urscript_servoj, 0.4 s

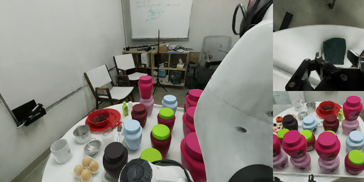R joints 42 67 -8 -96 22 161 79, 513 324 16, 1 1 -100, 87 49 1, 60. Camera 444 474 638, 29 -84 -46, -95 -30 -6
servoj([0.7283, 1.1699, -0.1434, -1.6731, 0.3902, 2.8134, 1.3790])
rq_move(71)

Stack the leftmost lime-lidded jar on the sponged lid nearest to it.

servoj([0.7317, 1.1622, -0.1470, -1.6814, 0.3886, 2.8033, 1.3813])
rq_move(70)
